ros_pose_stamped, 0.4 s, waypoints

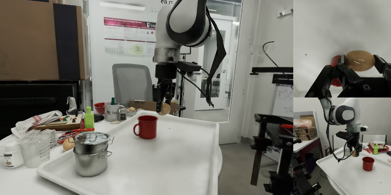R 514 -60 152, 2 0 -100, 16 99 0, 64. Camera 346 475 297, 40 -90 -18, -91 -41 2
pose: {position: {x: 0.5140, y: -0.0595, z: 0.1518}, orientation: {x: 0.083, y: 0.997, z: -0.001, w: 0.011}}
gripper: {position: 0.0637}

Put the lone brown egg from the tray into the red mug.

pose: {position: {x: 0.5856, y: -0.1097, z: 0.1454}, orientation: {x: 0.073, y: 0.997, z: -0.002, w: -0.002}}
gripper: {position: 0.0230}
